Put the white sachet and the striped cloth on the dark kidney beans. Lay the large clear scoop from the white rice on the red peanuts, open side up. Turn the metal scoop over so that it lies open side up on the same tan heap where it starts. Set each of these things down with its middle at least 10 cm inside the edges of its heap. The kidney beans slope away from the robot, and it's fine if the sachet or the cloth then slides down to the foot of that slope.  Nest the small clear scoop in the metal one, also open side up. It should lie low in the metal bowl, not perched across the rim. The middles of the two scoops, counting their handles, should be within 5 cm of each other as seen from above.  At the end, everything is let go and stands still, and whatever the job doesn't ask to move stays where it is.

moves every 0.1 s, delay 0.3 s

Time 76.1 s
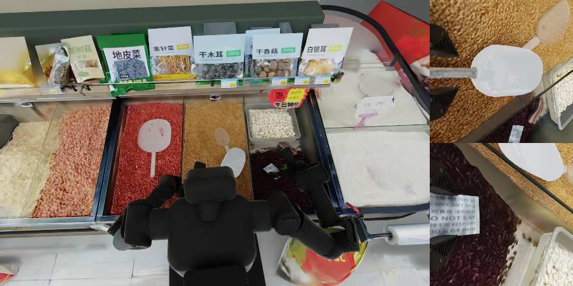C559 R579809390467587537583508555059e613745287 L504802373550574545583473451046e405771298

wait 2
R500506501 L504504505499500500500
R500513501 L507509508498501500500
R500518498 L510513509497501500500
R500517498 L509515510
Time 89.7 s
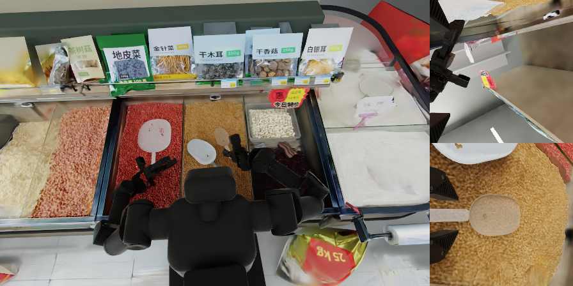C559 R517807425472573562591501541045e600751333 L450776396585471544488408462108e394765293

R495510509
R496508507
R498504504500500500460
R499501501500500500460
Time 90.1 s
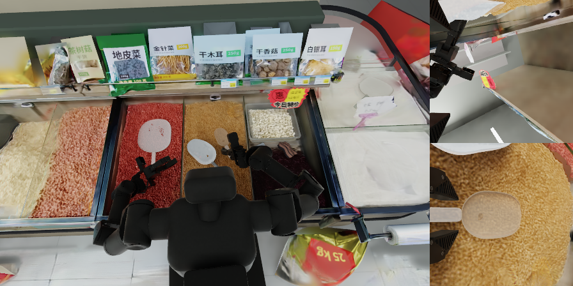C559 R515813430471573562591501542045e596753336 L450776396585471544488408462108e394765293

R499500501500500500465
R499500500500500500479
R499500500500500500479
R499500500500500500479
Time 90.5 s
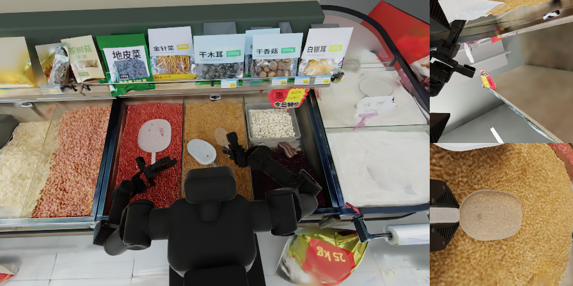C559 R515814431471573561591501541022e595753337 L450776396585471544488408462108e394765293

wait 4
R500491500
R500482499
R496469496500497500490
R493463493499494500490
